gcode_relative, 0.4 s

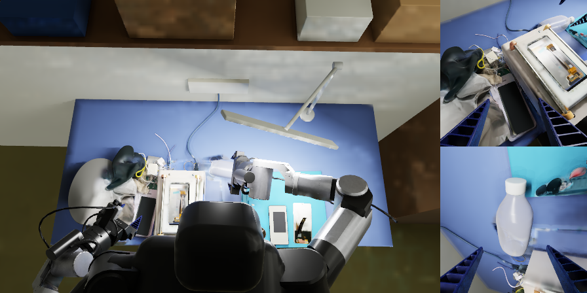R 367 -67 92, 32 23 -92, -95 11 -30, 94. L 192 278 190, 63 -39 -67, -51 -86 2, 73. Camera 50 -23 1340, 32 0 -95, 2 -100 0

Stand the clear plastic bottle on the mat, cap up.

T1 G91 G1 X2.9 Y-3.6 Z-4.9 A1.7 B-1.1 C-1.5 S94.2
T2 G91 G1 X0.0 Y0.0 Z0.0 A0.0 B0.0 C0.0 S72.3
